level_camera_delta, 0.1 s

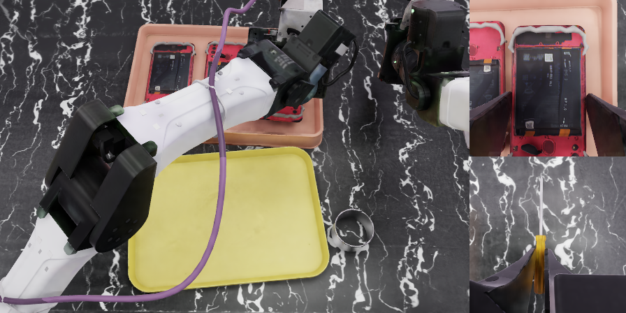R 273 637 500, 7 55 83, 100 0 -9, 10. L 82 650 474, 1 64 77, 100 6 -6, 81. Camera 710, 0 90 44, 100 0 0

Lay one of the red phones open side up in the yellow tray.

R500479497499500500490 L507452505505501494481
